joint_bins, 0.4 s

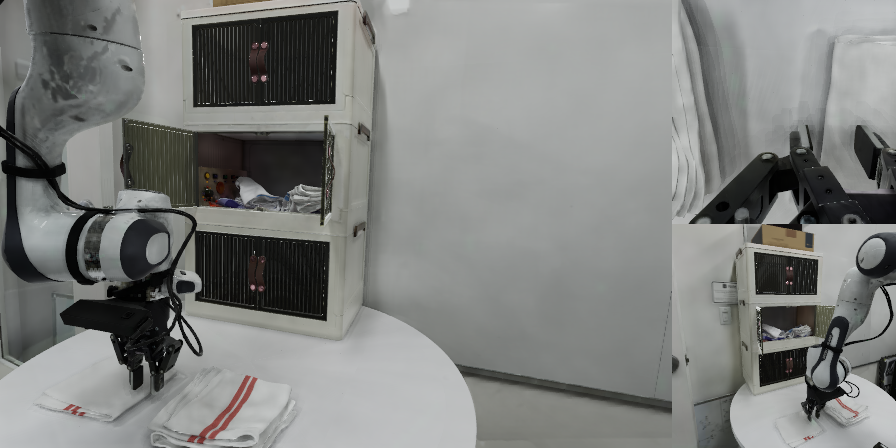R joints -3 49 4 -122 -16 171 20, 520 37 24, 0 0 -100, 9 100 0, 38. Camera 25 -368 393, 98 15 -12, 16 -99 4

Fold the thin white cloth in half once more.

129 131 127 130 128 129 128 109
